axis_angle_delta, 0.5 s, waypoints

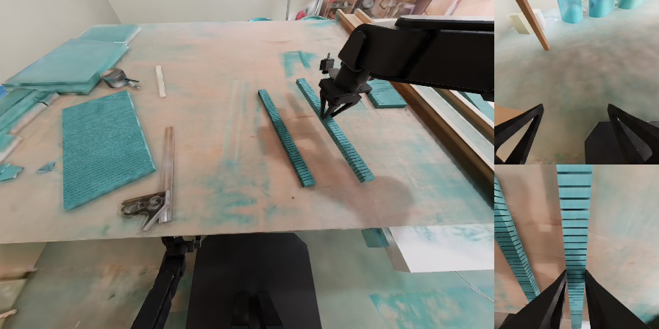R 560 -207 63, 0 1 -100, 24 -97 -1, 26. L 303 298 -350, 84 8 -53, 0 -99 -15, 100. Base. Camera 220 25 362, 50 0 -87, 0 -100 0

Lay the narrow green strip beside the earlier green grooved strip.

right position: 0.6 4.0 -1.7; rotation: 0.15 -0.49 0.86 1.3; gripper: 1.5
left position: 0.0 0.0 0.0; gripper: 9.9
base: 0.0 0.0 0.1
